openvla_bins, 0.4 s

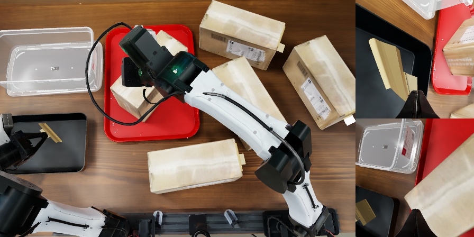R -118 -120 759, -50 -15 85, 87 -8 49, 0. L -380 51 842, 50 -40 77, 65 -40 -64, 3. Camera 920, -2 -30 -95

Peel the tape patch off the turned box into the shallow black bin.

128 127 127 128 128 129 0 127 129 129 128 127 129 124
